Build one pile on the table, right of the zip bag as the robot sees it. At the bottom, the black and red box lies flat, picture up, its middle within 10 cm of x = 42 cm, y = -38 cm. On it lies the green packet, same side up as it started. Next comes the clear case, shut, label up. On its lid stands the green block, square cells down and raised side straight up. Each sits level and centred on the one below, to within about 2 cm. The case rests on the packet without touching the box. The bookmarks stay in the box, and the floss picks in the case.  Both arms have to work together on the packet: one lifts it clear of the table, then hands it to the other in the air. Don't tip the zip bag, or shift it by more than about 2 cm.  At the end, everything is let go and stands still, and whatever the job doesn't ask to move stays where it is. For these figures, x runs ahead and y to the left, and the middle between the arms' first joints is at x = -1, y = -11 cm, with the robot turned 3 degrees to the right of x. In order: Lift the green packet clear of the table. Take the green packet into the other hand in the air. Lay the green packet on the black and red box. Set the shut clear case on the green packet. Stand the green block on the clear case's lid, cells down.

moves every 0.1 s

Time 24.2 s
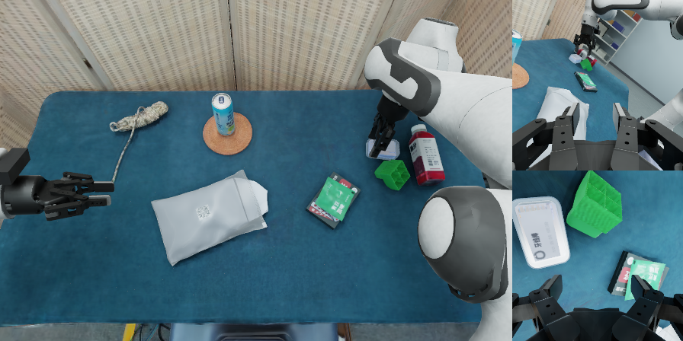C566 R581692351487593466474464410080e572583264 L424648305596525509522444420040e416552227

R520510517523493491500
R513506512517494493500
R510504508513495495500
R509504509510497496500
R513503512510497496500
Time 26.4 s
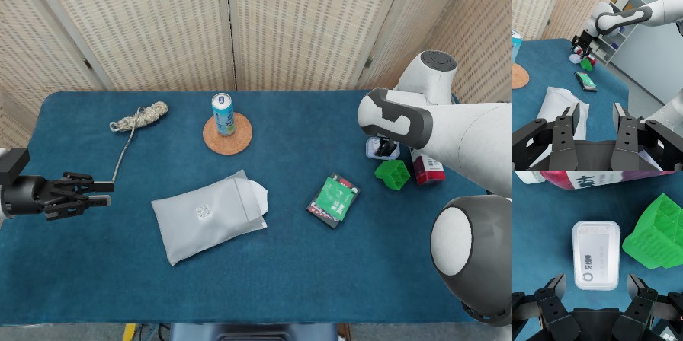C566 R590703359501600499483499401072e571577260 L424648305596525509522444420040e416552227

R501523500
R501522500
R500515501500500500460
R500509501500500500460
R500502501500500500460
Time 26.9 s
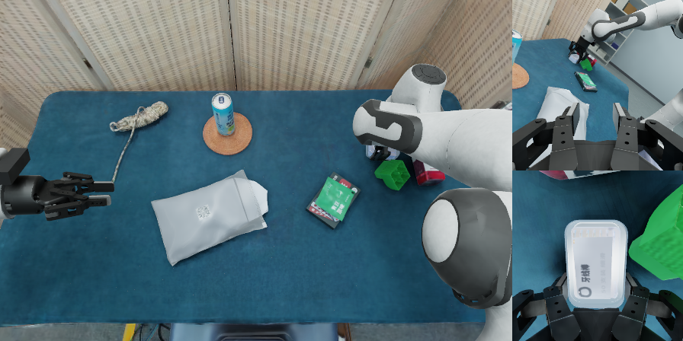C566 R590711359501600499483499401058e572581263 L424648305596525509522444420040e416552227

R500500501500500500460
R500501500500500501460
R500501500500500501460
R500501500501500500460
hold
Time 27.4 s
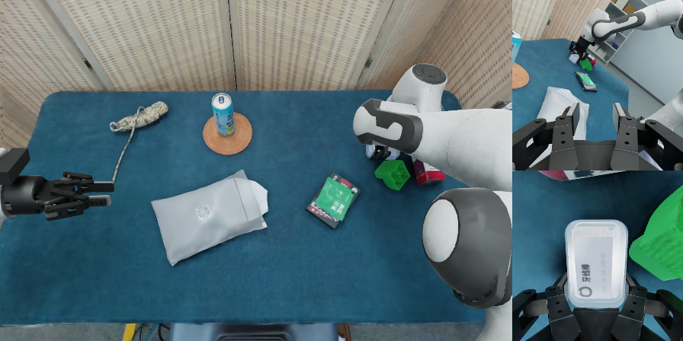C566 R590711359501600499483499401057e572581263 L424648305596525509522444420040e416552227

hold
hold
hold
R500487500
R500473500
R497455497
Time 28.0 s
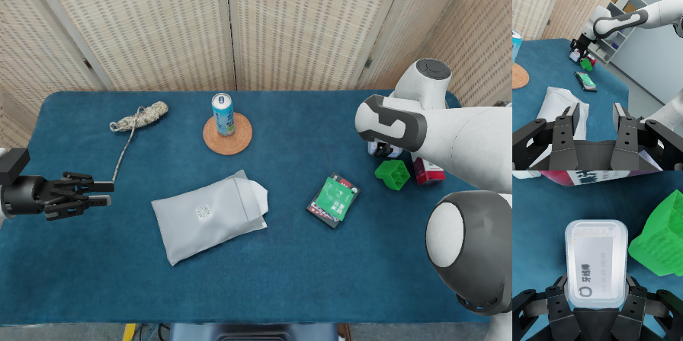C566 R590704360501600500483500401057e571578261 L424648305596525509522444420040e416552227

R493449493
R482462483499504501490
R473475474499507501490
R460489463500510500490
R453493458501511500490
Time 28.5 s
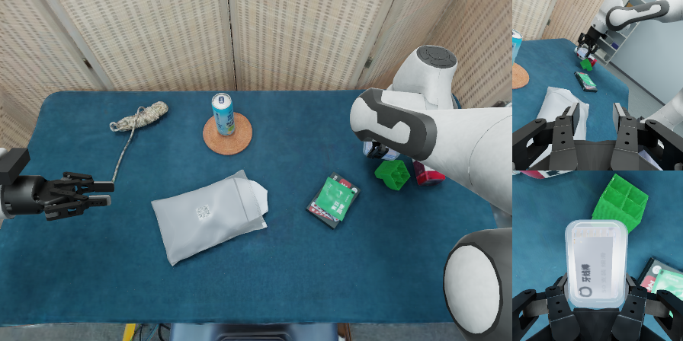C566 R577689348500600499473499404057e566565249 L424648305596525509522444420040e416552227

R450500455501512500490
R453506456501512500490
R458512461501512499490
R460515463500511500490
R469514472500508500490
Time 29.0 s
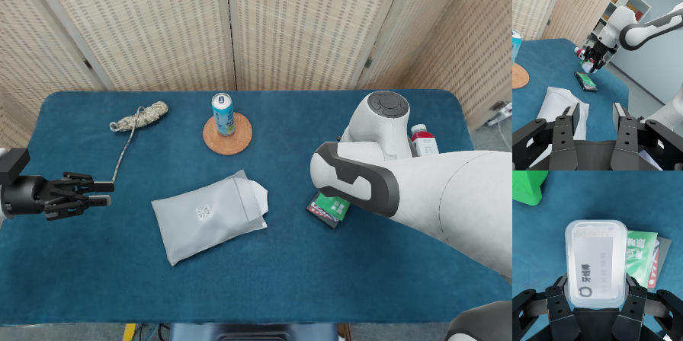C566 R554695327500600499454499411057e558557238 L424648305596525509522444420040e416552227

R476511478501506500490
R486507487501503500490
R491505490
R498501496
hold
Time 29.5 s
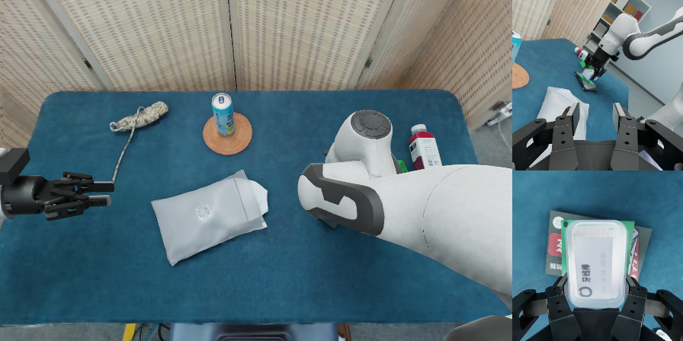C566 R549698322500600499451499413057e556557237 L424648305596525509522444420040e416552227

hold
hold
hold
hold
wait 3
R500508500
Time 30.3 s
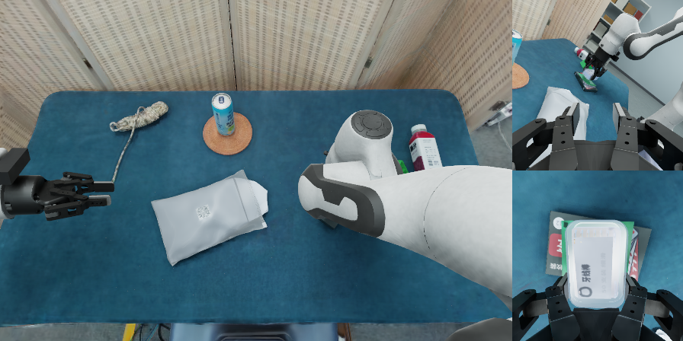C566 R549698321500600499450499413057e556557237 L424648305596525509522444420040e416552227

R500517500
R500519501
R500515502
R500504502500500500523
R500502502500500500523
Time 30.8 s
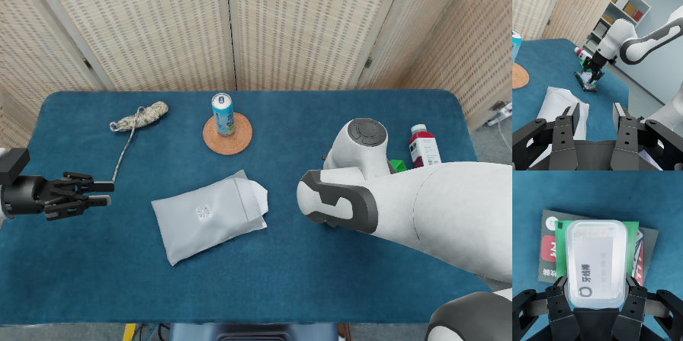C566 R549704321500600499450500413060e556559240 L424648305596525509522444420040e416552227

R500502501500500500523
R500502501500500500517
R500501501500500500508
hold
hold
hold
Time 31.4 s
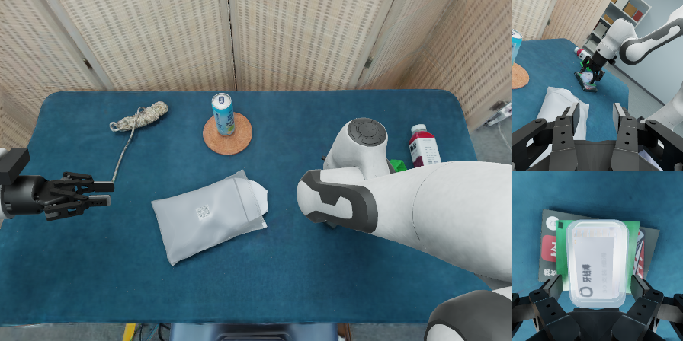C566 R549704321500600499450500413080e556559240 L424648305596525509522444420040e416552227

hold
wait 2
R500487500
R500473500
R506463502498500497505
R511465503496501496505
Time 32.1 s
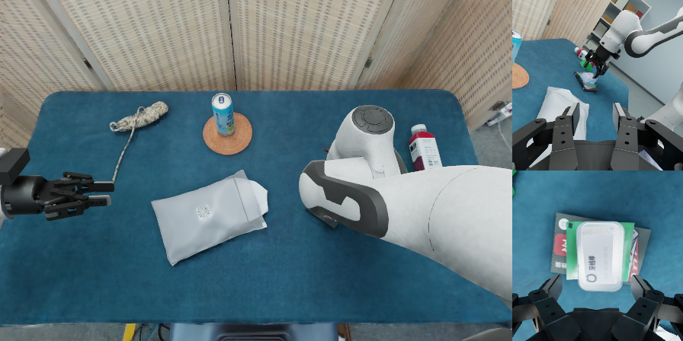C566 R550694322502600498450500413083e556556235 L424648305596525509522444420040e416552227

R516480506495502495500
R517490507496502495500
R521496508493503490500
R524498510489504486500
R536497518483506479500
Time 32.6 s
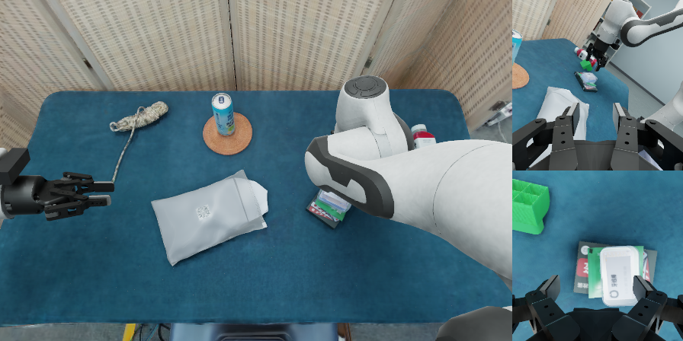C566 R562689326520597484445497417085e555559240 L424648305596525509522444420040e416552227

R547497524480507475500
R551497526479507473500
R546497525481507476500
R535497519484506480500
R528497515487505483500
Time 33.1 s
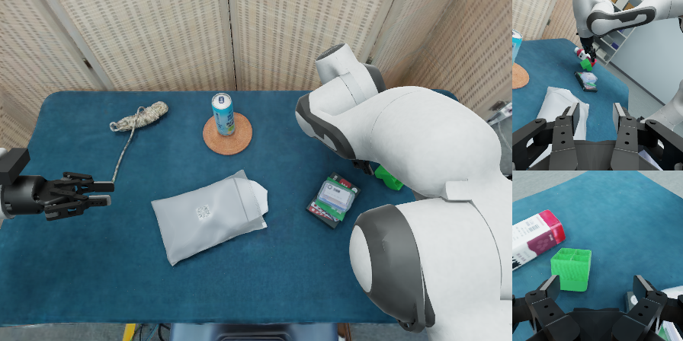C566 R584688337553570452434498425085e550581264 L424648305596525509522444420040e416552227

R518499510490503488500
R513499508493503491500
R515504508493503492500
R519508509492503491500
R514512508493502493500
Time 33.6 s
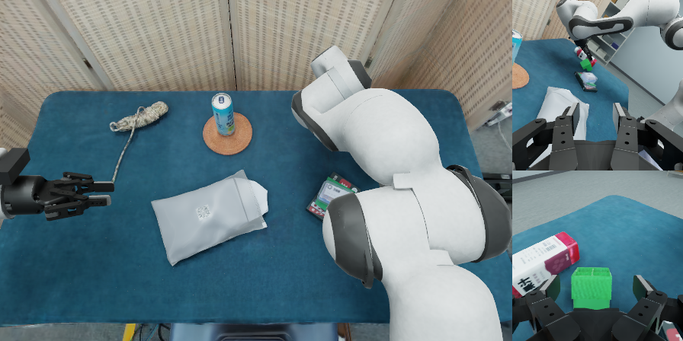C566 R593691341561553441431500428085e548599274 L424648305596525509522444420040e416552227

R507508506495502495500
R501498502
R500497501
hold
hold
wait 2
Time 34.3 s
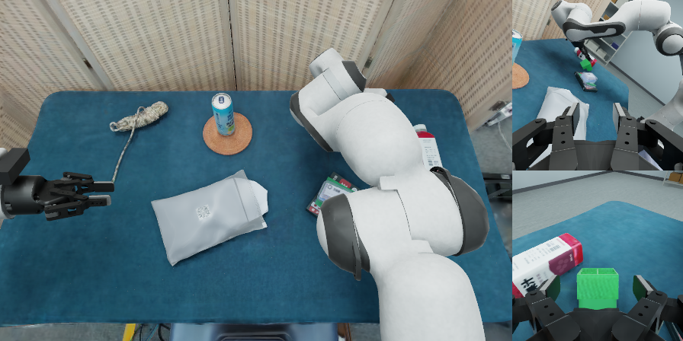C566 R594692342562549439430501429085e548606276 L424648305596525509522444420040e416552227

R504510494500499501500
R507520490
R510527487501498500500
R511524489
R511520490
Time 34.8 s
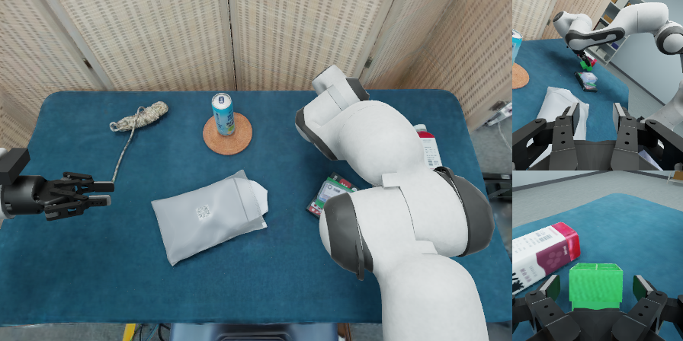C566 R598702338563549440431500428085e549606276 L424648305596525509522444420040e416552227

R511519490
R508515493500500500460
R505510496500500500460
R501503499500500500460
R501501500500500500460
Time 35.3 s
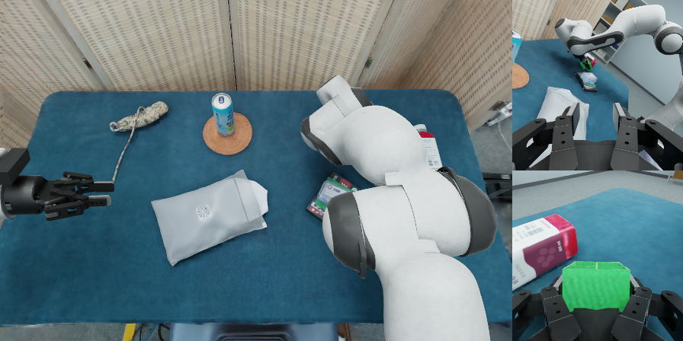C566 R601707335563549440431500428061e550606277 L424648305596525509522444420040e416552227

R500501500500500500460
R500501500500500500460
R500501500500500500460
R500501500500500500460
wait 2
R500487500
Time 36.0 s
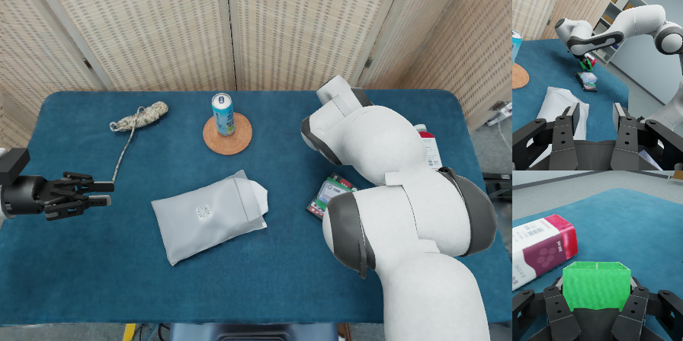C566 R601707335563549440431500428059e550605276 L424648305596525509522444420040e416552227

R500473500
R498464499
R496467498
R496480497503498506490
R496487497507498512490
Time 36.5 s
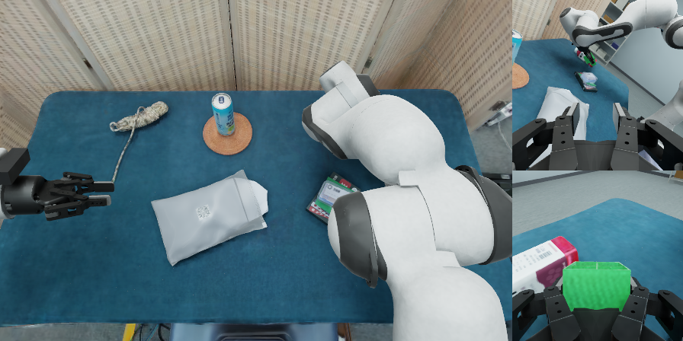C566 R599695335561554442432499427059e551594271 L424648305596525509522444420040e416552227

R492481495514498523490
R488475493517497531490
R479473490522496537490
R474476486523496540490
R467485484524496541490
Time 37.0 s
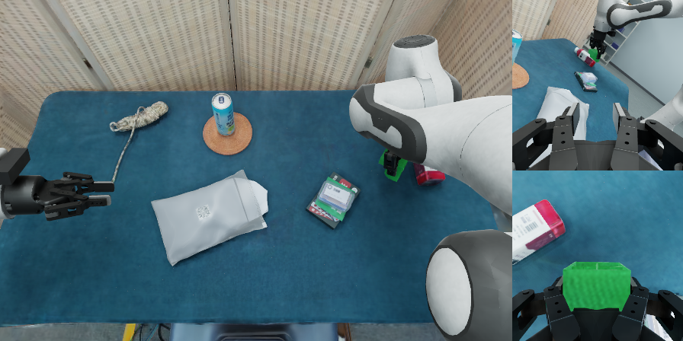C566 R590683332516594471442485420059e563564248 L424648305596525509522444420040e416552227

R463488484523496541490
R459493484523496541490
R457494485523496540490
R459498486523496539490
R459500487523496539490
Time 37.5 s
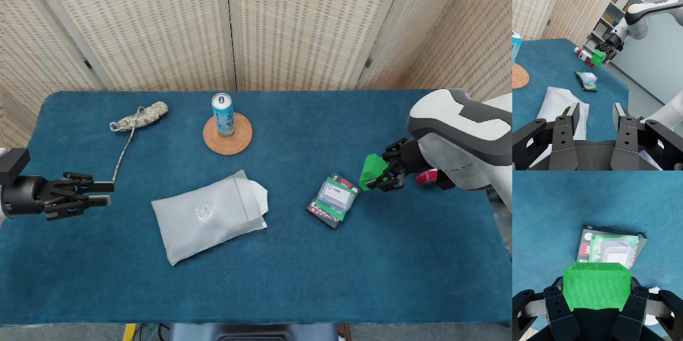C566 R570680324448585506461483409059e569555232 L424648305596525509522444420040e416552227

R463505489523496539490
R469509490523497538490
R478513493519498532490
R482512496516497527490
R486508500513497521490
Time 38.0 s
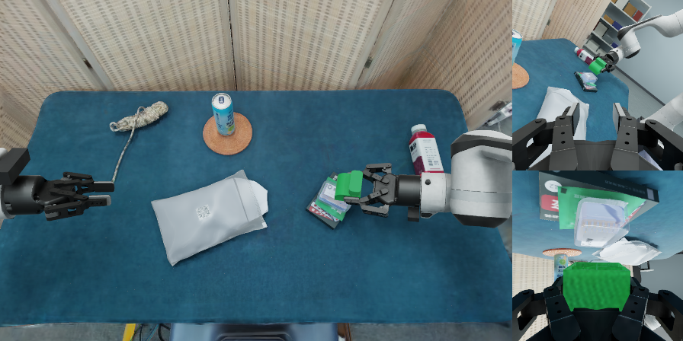C566 R556685319410537522474494404059e582563241 L424648305596525509522444420040e416552227

R490506500510498517490
R495504499507500510490
R496500500504500507490
R498498502502500503490
R500499502
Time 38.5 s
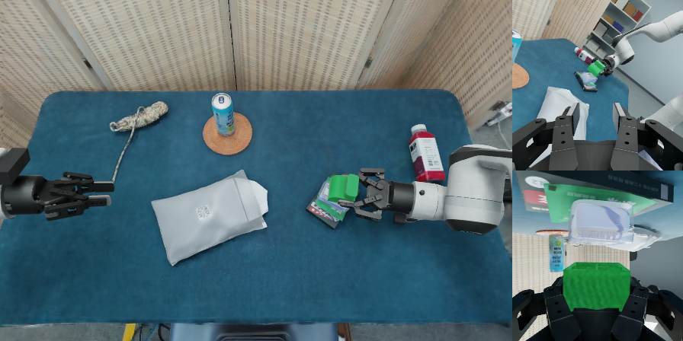C566 R553687318405520524476499403059e589571247 L424648305596525509522444420040e416552227

hold
hold
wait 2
R500507500
R500516500
R500519501
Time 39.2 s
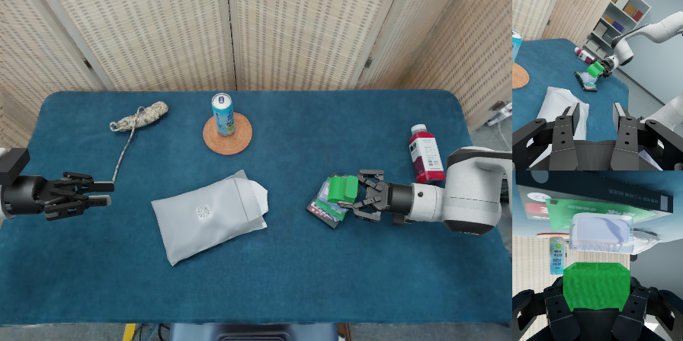C566 R554690318405520524475499403059e590573248 L424648305596525509522444420040e416552227

R500514501
R500504502500500499526
R500501501500500499526
R500501500500500500526
R500501500500500500520
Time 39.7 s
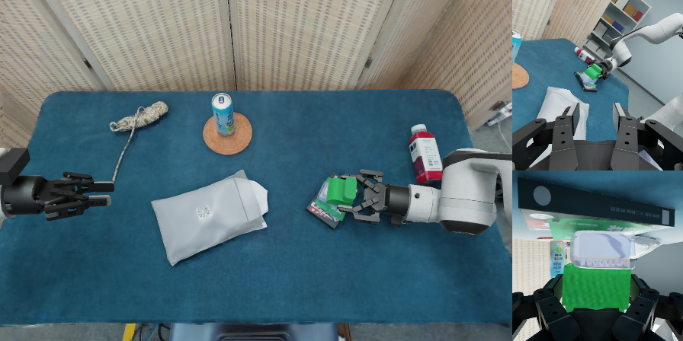C566 R553693318405521524475499403078e591575250 L424648305596525509522444420040e416552227

R500500500500500500511
hold
hold
hold
R509496497
R518492495
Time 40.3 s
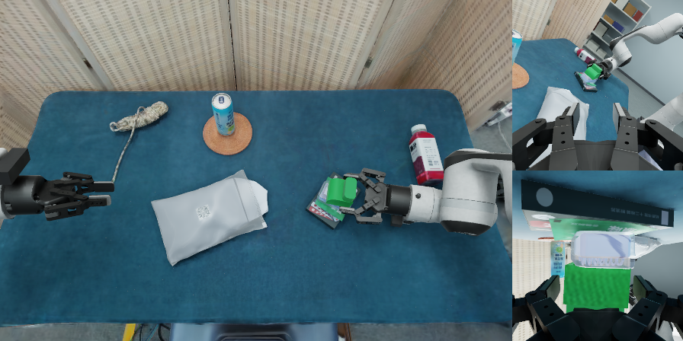C566 R555692318405521524475499403085e591574249 L424648305596525509522444420040e416552227

R526486492
R526483492
R523475492
R522467493
R521461493
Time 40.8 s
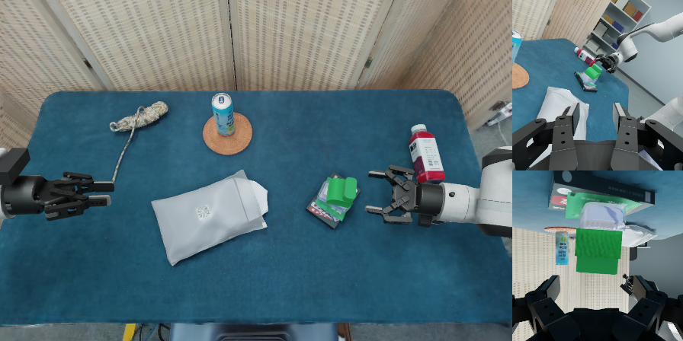C566 R568680315405521524475500403085e592569242 L424648305596525509522444420040e416552227

R519461492
R514469493
R511475495
R507485496
R504490497
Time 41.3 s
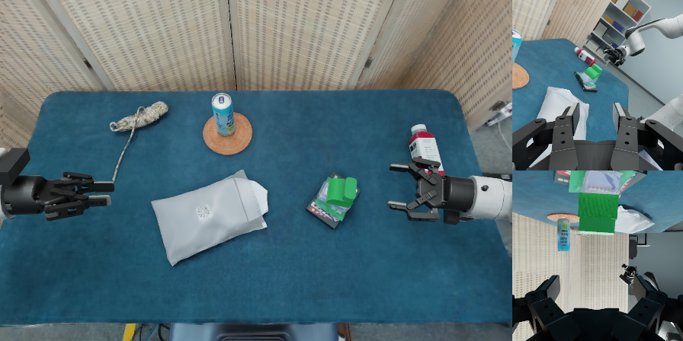C566 R575667314405521524475500403085e589563235 L424648305596525509522444420040e416552227

R502496498
hold
hold
hold
hold
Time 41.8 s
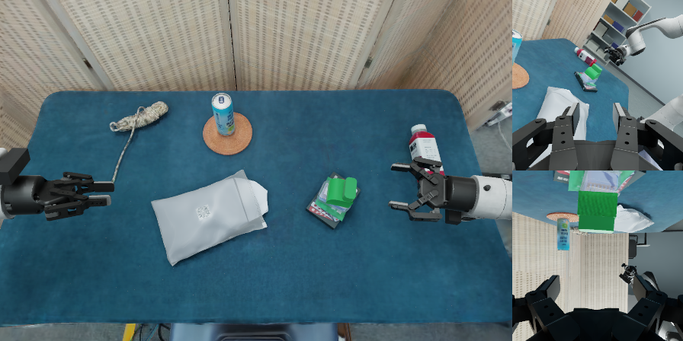C566 R575666313405521524475499403085e589563235 L424648305596525509522444420040e416552227

hold
hold
hold
hold
hold
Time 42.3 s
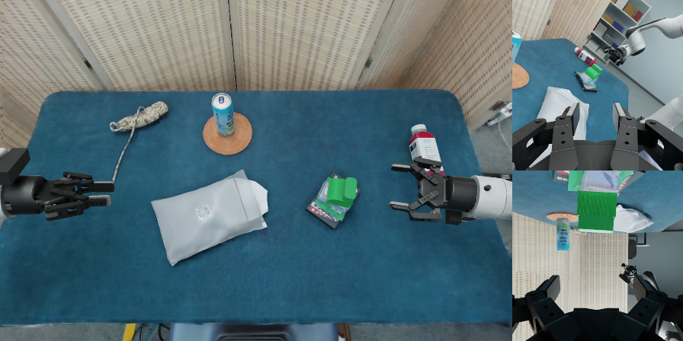C566 R575666313405521524475499403085e589563235 L424648305596525509522444420040e416552227

hold
hold
hold
hold
